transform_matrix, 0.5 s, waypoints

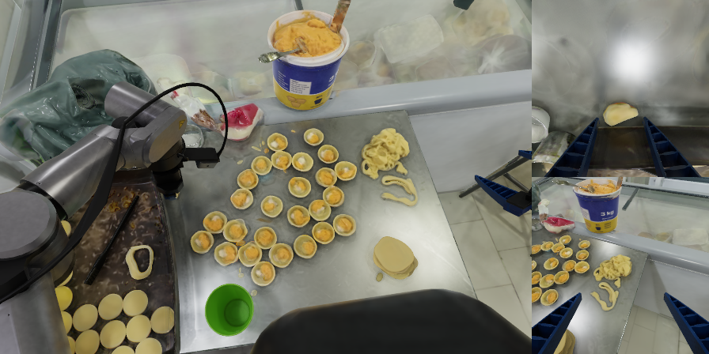R 337 -425 236, 75 27 -60, 35 -94 1, 101. L 477 214 30, -2 11 -99, -98 -19 0, 55. Camera 143 28 755, 41 -6 -91, -14 -99 0
right matrix: 0.562 0.348 0.751 0.337 0.214 -0.938 0.274 -0.425 0.799 0.007 -0.601 0.236; gripper: 0.101
left matrix: 0.186 -0.982 -0.018 0.477 -0.977 -0.187 0.105 0.214 -0.107 -0.001 -0.994 0.030; gripper: 0.055

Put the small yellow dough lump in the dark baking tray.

left matrix: 0.184 -0.983 -0.018 0.478 -0.976 -0.184 0.118 0.216 -0.119 -0.005 -0.993 0.013; gripper: 0.038
